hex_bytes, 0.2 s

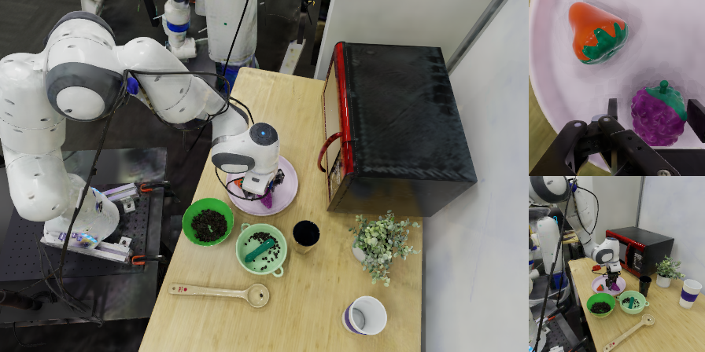R -1 1032 472, -1 100 0, 91 1 41, 66. Camera 1056, 0 89 46, 100 -1 0

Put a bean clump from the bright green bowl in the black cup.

8008008008008008003E4
